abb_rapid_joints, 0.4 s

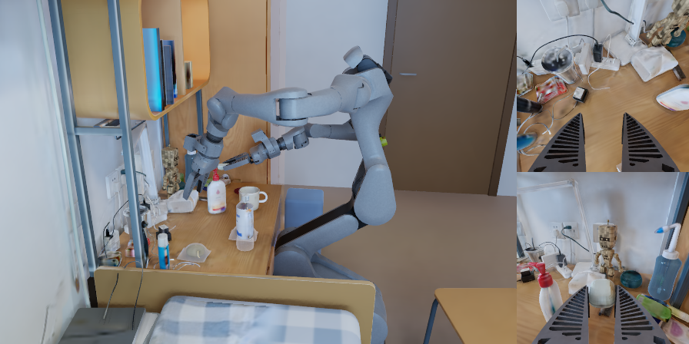R joints -98 -40 -10 -141 38 -29 -25, 512 -133 162, 91 24 -35, 25 -97 -1, 46. L joints -26 69 99 -110 -121 56 33, 562 228 182, 38 -16 -91, -39 -92 0, 68. Camera 108 1778 843, 13 -93 -34, -99 -14 0
T_ROB_R: MoveAbsJ [-98.1,-39.8,-10.0,-141.1,37.7,-28.8,-24.6], vmax, fine, tool0;
T_ROB_R: g_MoveTo 46.1;
T_ROB_L: MoveAbsJ [-25.7,68.8,99.2,-109.6,-120.6,56.3,33.4], vmax, fine, tool0;
T_ROB_L: g_MoveTo 68.1;

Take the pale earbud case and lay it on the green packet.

T_ROB_R: MoveAbsJ [-90.3,-29.2,-12.1,-124.2,31.6,-23.4,-28.9], vmax, fine, tool0;
T_ROB_R: g_MoveTo 39.2;
T_ROB_L: MoveAbsJ [-22.5,68.0,96.9,-105.8,-118.3,55.7,32.2], vmax, fine, tool0;
T_ROB_L: g_MoveTo 69.5;
